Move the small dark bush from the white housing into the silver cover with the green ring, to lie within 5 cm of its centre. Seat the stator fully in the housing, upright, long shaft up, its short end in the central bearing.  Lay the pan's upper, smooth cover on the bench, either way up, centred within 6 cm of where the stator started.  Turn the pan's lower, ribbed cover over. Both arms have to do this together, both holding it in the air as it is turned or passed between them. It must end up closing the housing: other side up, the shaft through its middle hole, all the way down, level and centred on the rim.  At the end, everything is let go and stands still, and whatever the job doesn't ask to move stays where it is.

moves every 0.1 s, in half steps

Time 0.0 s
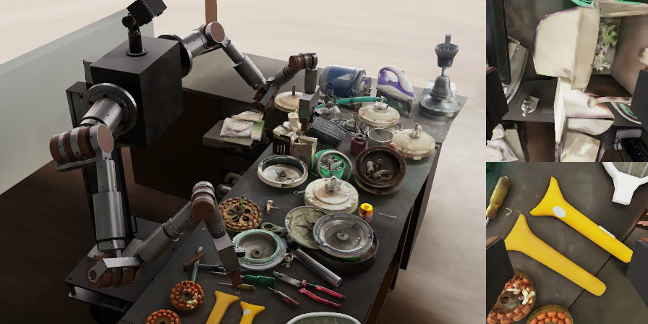C534 R493787525526596492527484405072e419767511 L567786734500600497462497408072e533765782

L499500498500502500500e500500500
R496504500 L498498488496510500500e500500500
R496504500 L493500481494520500500e501500502
L491500476493528498500e501500502
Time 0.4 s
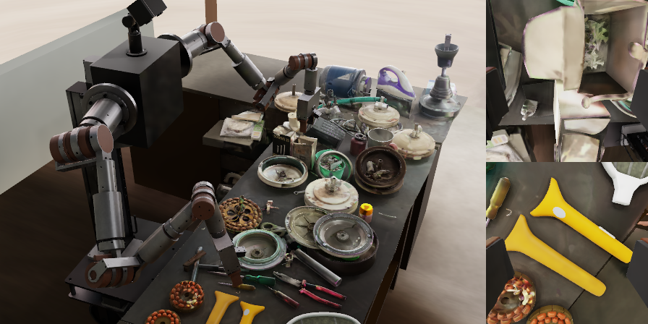C534 R493787525527596492527484405072e419768511 L566787732499600495451495413072e533765782

L489500470490538497500e501500502
L485500465489544498500e501498504
L481500460489548498500e503498503
L476500458487554499500e503498503
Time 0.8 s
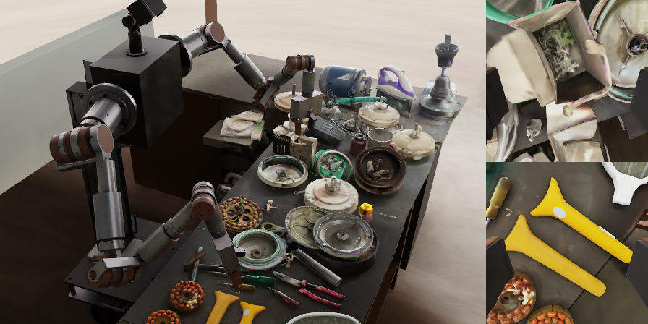C534 R493787525527596492527484405072e419768511 L563787725498599488427491433072e533764783

L473498457486558497500e501498504
L471498455485558495500e501498504
L466498455483558496500e502498506
L463496458483558496500e502498506
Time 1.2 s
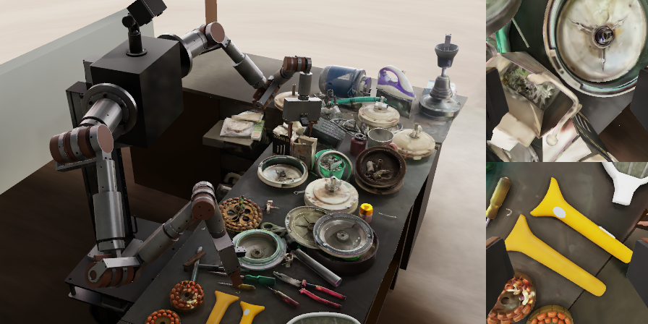C534 R493787525526596492527484405072e419768511 L556787714492597478403488480072e533764784

L462496461483558496500e502498506
L462496461482556496500e501498504
L463494463483550494500e501498504
L463494469483546494500e501498504
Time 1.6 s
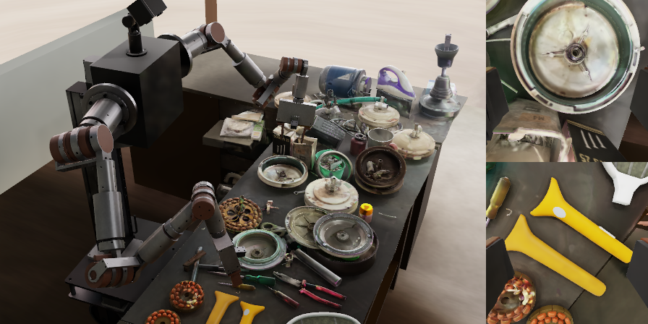C534 R493787525526596492527484405072e419768511 L548786706486594470403493524072e534763785

L464494473483542496500e501498504
L470494477488534496500e503498501
L476494481490528497500e502498499
L482494485490520497500e501500502
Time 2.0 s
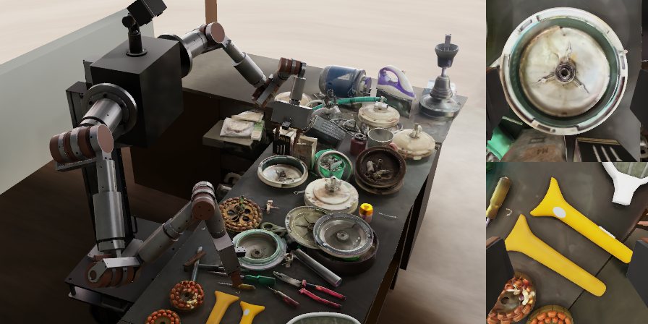C534 R493787525526596492527484405072e419768511 L542786702480592467412498547072e534763786

L488496492493510498500e499500503
L494496496e500500500
L497496497
L499496496
L499496496
L499496498
L499498496
L499498498
hold
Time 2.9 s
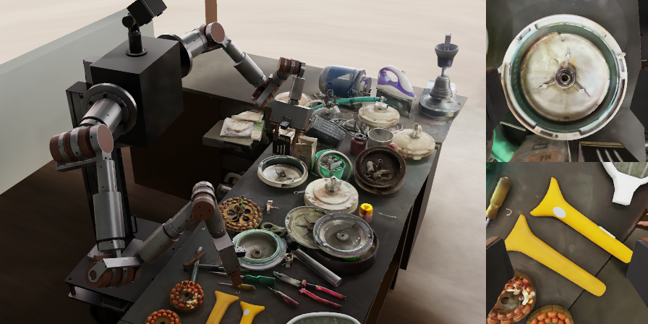C534 R493787525526596492527484405072e419768511 L541786701479591465414500551072e534763786

L499512498500500500474
L498524494500500500474
L497522497500500500492
L497522497
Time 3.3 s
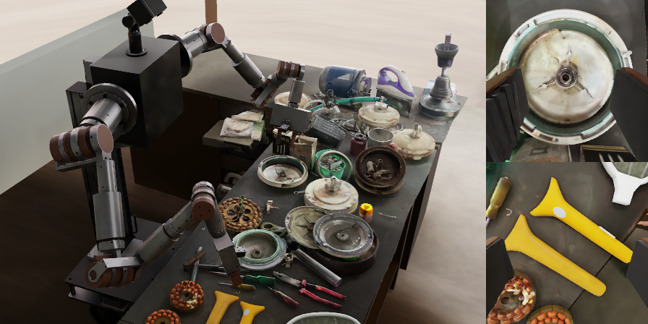C534 R493787525526596492527484405072e419768511 L541789701480592465414500550048e533764787

L499526496
L499524496
L499524496
L499526496
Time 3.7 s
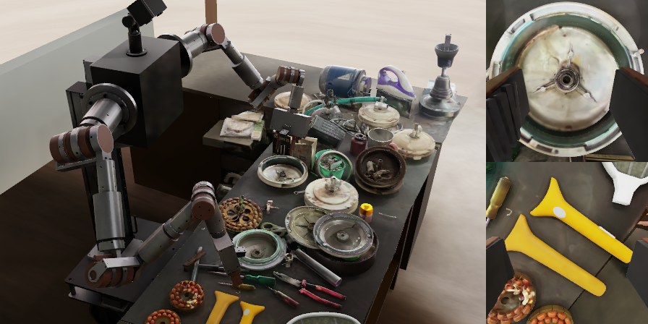C534 R493787525526596492527484405072e419768511 L541795700480592465414500551047e530767787

L497522499
L497522497
L498526494
L499524496
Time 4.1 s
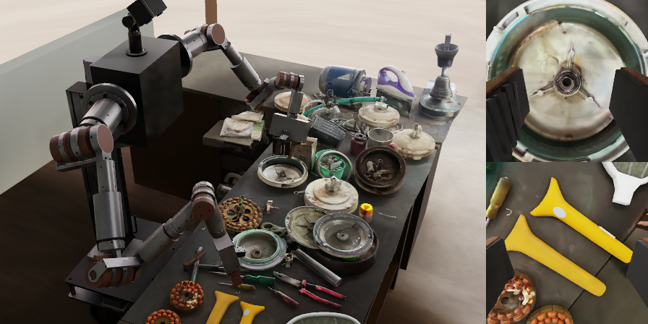C534 R493787525526596492527484405072e419768511 L541800699480592465414500551047e528769788

L499522496
L499526496
L499524498
L497522497
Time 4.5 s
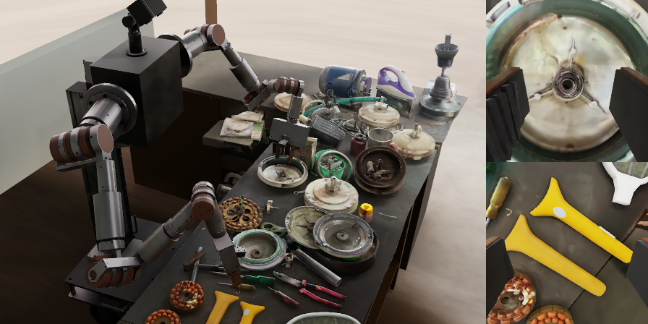C534 R493787525526596492527484405072e419768511 L540804699480592465414500551047e526770788

L497526497
L499522496
L499522496
L499526496
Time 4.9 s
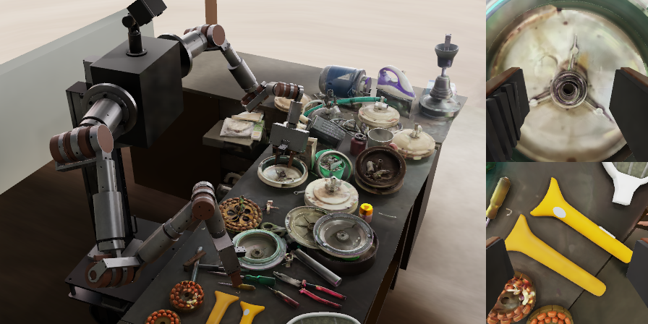C534 R493787525526596492527484405072e419768511 L540810698480592465414500551047e524772788

L497524497
L497522497
L499526498
L499520498
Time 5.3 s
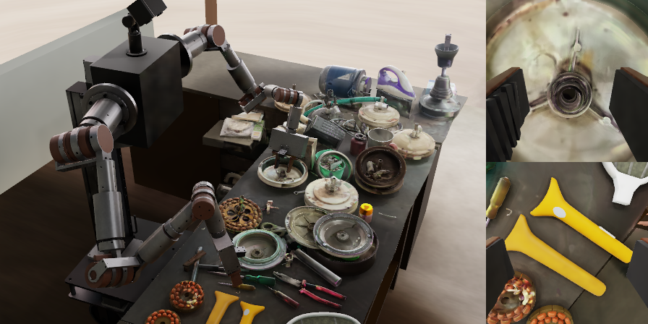C534 R493787525526596492527484405072e419768511 L540815697480592465414500551047e522774788

L500520500
L500524500
L498520501
L498514501
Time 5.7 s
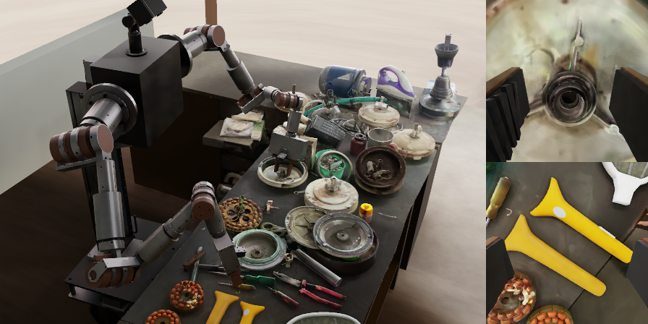C534 R493787525526596492527484405072e419768511 L540820697480592465414500551047e521775788

L500510500
L500508500
L500506500500500500462
L500502500500500500462
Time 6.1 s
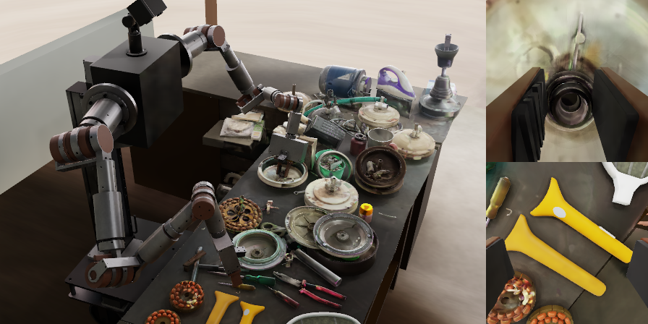C534 R493787525526596492527484405072e419768511 L540821697480592465414500551025e520776788

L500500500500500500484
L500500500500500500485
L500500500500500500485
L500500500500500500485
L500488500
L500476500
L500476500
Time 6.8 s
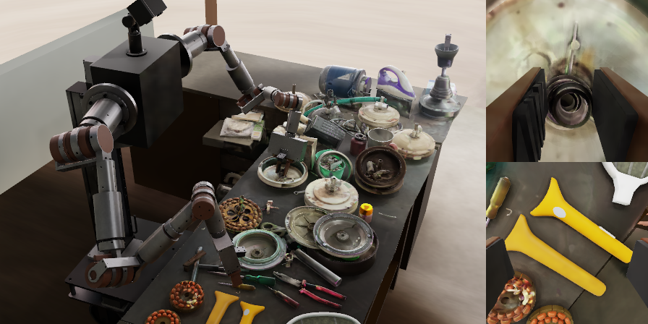C534 R493787525526596492527484405072e419768511 L539819697479591465414500551025e521775788

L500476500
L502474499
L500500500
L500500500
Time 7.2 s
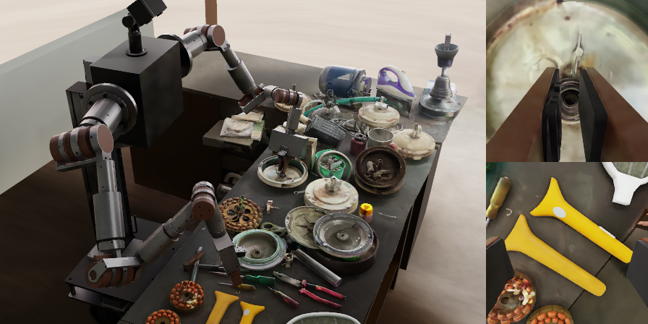C534 R493787525526596492527484405072e419768511 L539816696480591465414500551010e522775787

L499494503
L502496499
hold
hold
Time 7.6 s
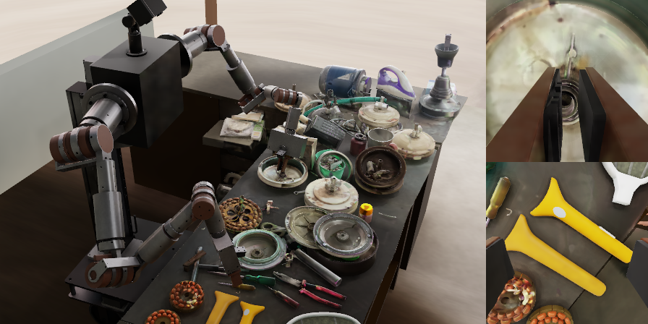C534 R493787525526596492527484405072e419768511 L538815696479591465414500551009e522775787

L500500500500500500537
L500500500500500500537
L500500500500500500516
hold
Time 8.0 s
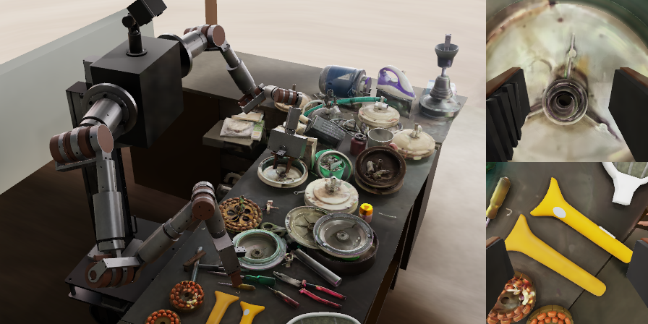C534 R493787525526596492527484405072e419768511 L538815696479591465414500551046e522775787

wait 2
L503508501
L504518500
L504518500
L503516501
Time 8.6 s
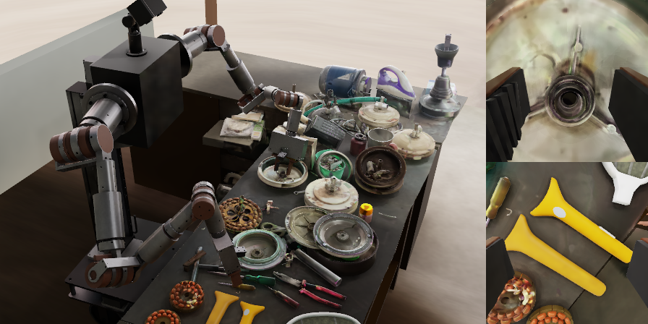C534 R493787525526596492527484405072e419768511 L540818696479591465414500551046e521775788

L502514499
L500510500
L500506500501500502462
L500502500501500502462
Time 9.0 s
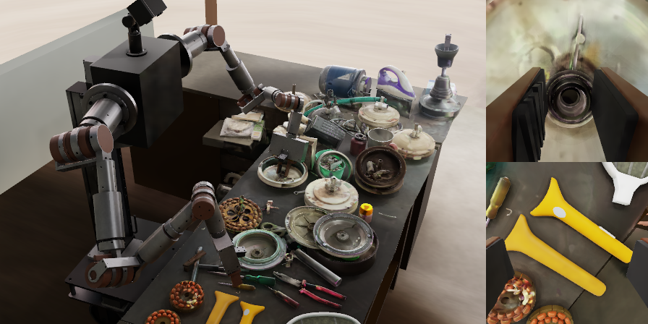C534 R493787525526596492527484405072e419768511 L540820697479592466414499551025e521775788

L500500500500500500483
L500500500500500500484
L500500500500500500484
L500500500500500500484
L500488500
L500476500
L502478499
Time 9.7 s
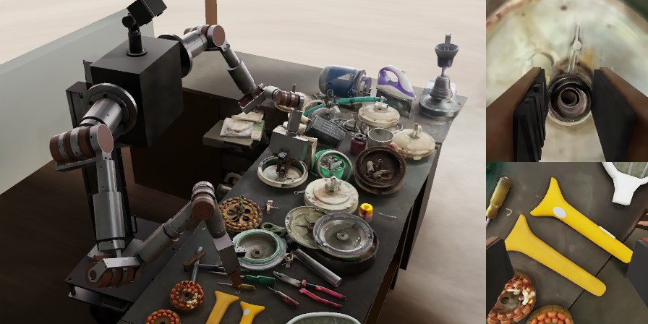C534 R493787525526596492527484405072e419768511 L540817697479591466414499551024e522775787

L502478499
L500474500
L499478498
L502478499
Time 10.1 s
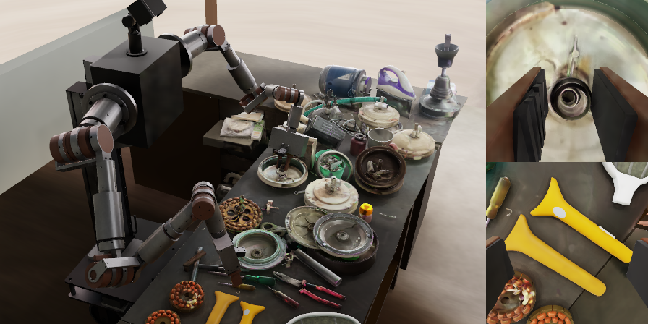C534 R493787525526596492527484405072e419768511 L539813696478591465414499551024e524773787

L502474499
L502478499
L500478500
L500474500
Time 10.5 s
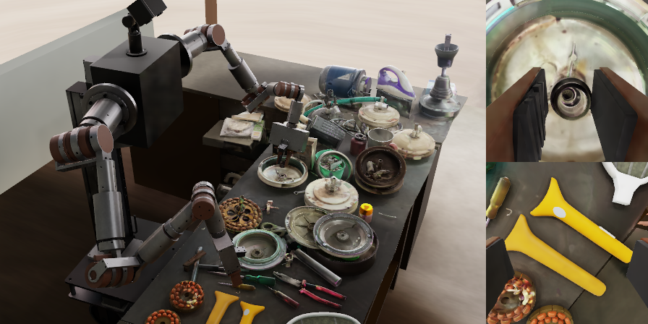C534 R493787525526596492527484405072e419768511 L539807696478591465414499551024e525772786

L502478499
L501476497
L499472498
L502478499
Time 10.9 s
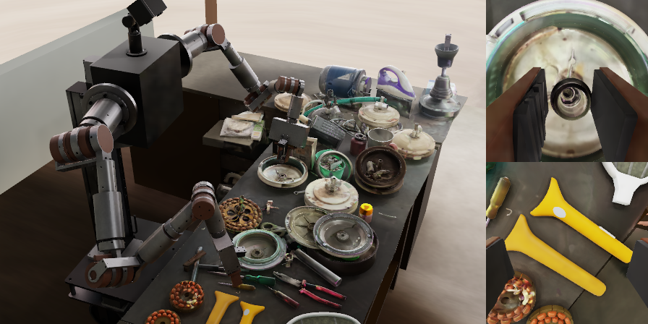C534 R493787525526596492527484405072e419768511 L540802696478591465414499551024e528770785

L502478499
L500474500
L500480500
L502492499
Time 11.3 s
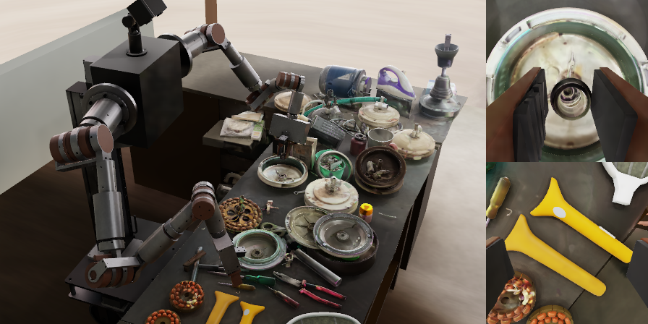C534 R493787525526596492527484405072e419768511 L540798696478591465414499551024e529768784

hold
hold
hold
L500502487500498500490e500502494
L500512455497492503490e499506475
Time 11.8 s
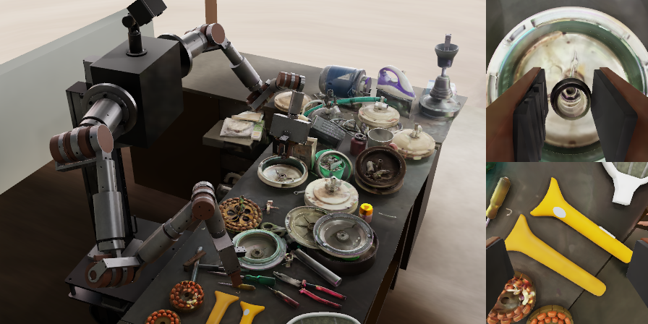C534 R493787525526596492527484405072e419768511 L541799694479591465413499549024e529769782

L500524415492484507490e496512455
L494532376489476511490e492516433
L487536347487472511490e487516415
L478536327485474510490e484514399
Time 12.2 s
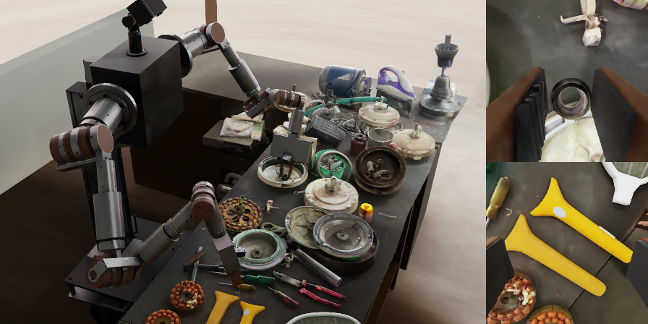C534 R493787525526596492527484405072e419768511 L539806665481586452405496531024e527771767

L467534314484474508490e478508391
L456526307485476506490e476500383
L444516310484482502490e470492381
L435502319481486501490e467486389
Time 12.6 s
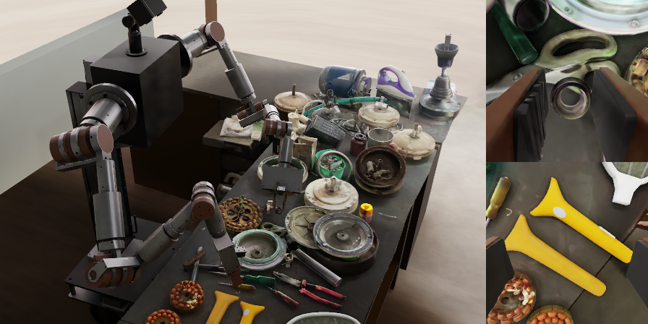C534 R493787525526596492527484405072e419768511 L530811623488578438401496514024e522771743

L428492337480490499490e466480397
L430482359482494496490e466478410
L434478386484498497490e468478426
L448480417489500498490e475482445
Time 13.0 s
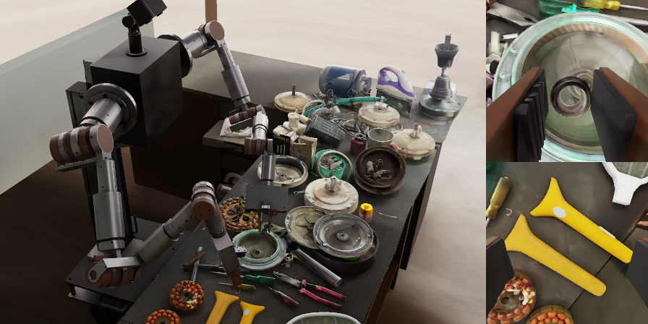C534 R493787525526596492527484405072e419768511 L516808595492569428400499510024e515767725

L468486454492500496490e486488469
L487494483e496496489
hold
hold
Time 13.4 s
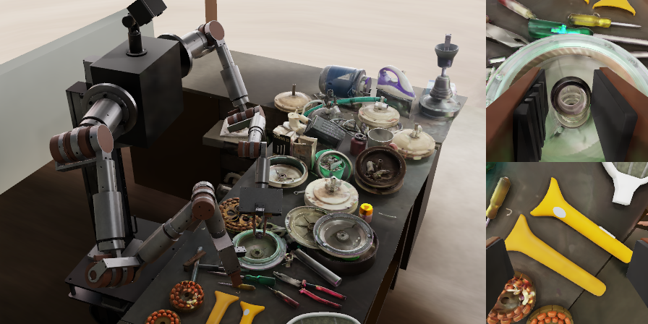C534 R493787525526596492527484405072e419768511 L513806590493567426400501510024e513766722

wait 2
L499512496
L497522493
L496518495
L496518495
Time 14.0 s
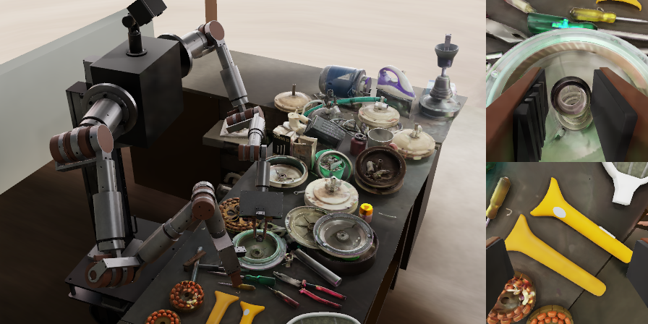C534 R493787525526596492527484405072e419768511 L513809590494567426400501509024e513766721

L495524491e475510490
L495520493e475510490
L493518494
L495524491
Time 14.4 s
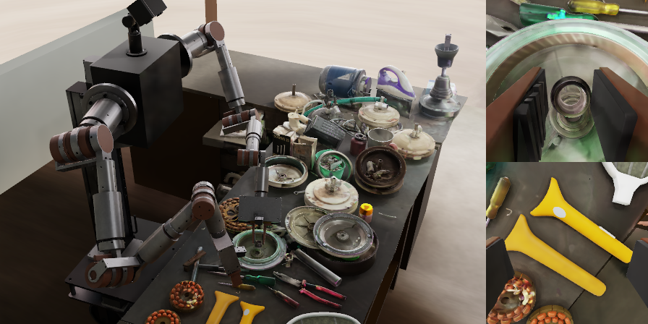C534 R493787525526596492527484405072e419768511 L512814588493567426400501510024e509768720

L495518493
L497518497
L499522498
L500518500
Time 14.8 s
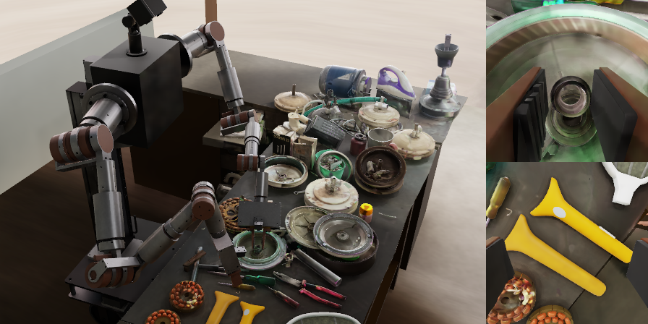C534 R493787525526596492527484405072e419768511 L512819587494567426400501510024e507768719

L500510500
L500508500
L500508500
L498504501500500500521
